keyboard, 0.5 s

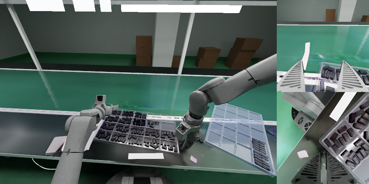R 255 581 367, 0 100 1, -57 -1 82, 16. L -207 514 633, 0 49 87, 100 2 0, 119. Base. Camera 600, 1 53 85, 100 -1 0

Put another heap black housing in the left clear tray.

R> a2 f2 s3 k1 x8
